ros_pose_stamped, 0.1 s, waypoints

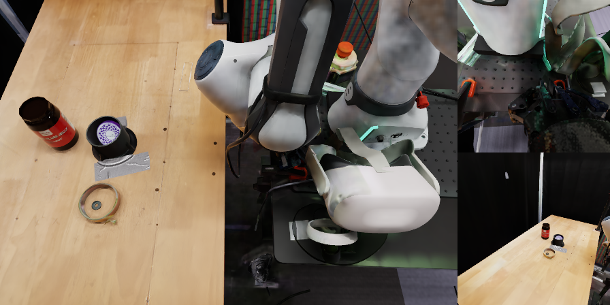R 134 94 14, -58 3 -82, -3 100 6, 19. Camera 274 405 621, 3 -46 -89, -100 -7 0
pose: {position: {x: 0.1344, y: 0.0937, z: 0.0140}, orientation: {x: 0.021, y: -0.953, z: -0.022, w: 0.302}}
gripper: {position: 0.0192}

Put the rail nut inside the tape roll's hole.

pose: {position: {x: 0.1344, y: 0.0936, z: 0.0086}, orientation: {x: 0.014, y: -0.950, z: -0.021, w: 0.310}}
gripper: {position: 0.0197}
